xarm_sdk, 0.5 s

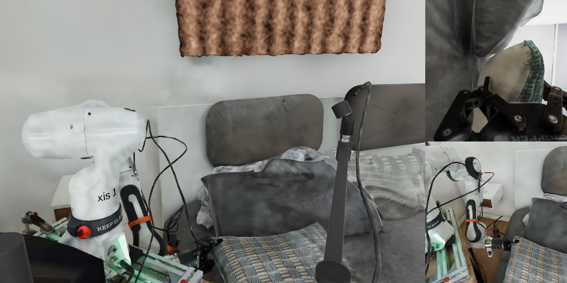R 379 -164 91, 80 -60 1, -3 -2 100, 79. Camera -457 -546 830, 84 43 -33, 45 -89 0
arm.set_servo_cartesian([379.3, -163.5, 91.3, 89.2, -2.1, 53.3])
arm.set_gripper_position(764)

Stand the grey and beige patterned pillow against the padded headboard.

arm.set_servo_cartesian([384.0, -166.5, 118.5, 92.6, -6.2, 52.4])
arm.set_gripper_position(381)
